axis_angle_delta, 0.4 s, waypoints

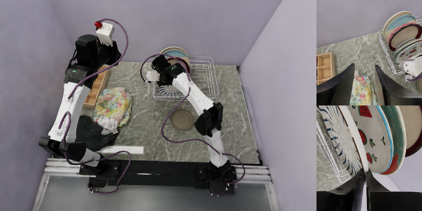R 457 -64 211, 55 -2 -84, 83 8 55, 7. L 429 207 423, 91 -29 -31, -30 -95 1, 36. Camera -126 11 985, 47 0 -88, 3 -100 2

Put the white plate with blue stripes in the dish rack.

right position: -0.4 -0.4 -1.0; rotation: -0.37 0.89 0.27 3.7; gripper: 0.0
left position: 0.0 0.0 0.0; gripper: 3.7
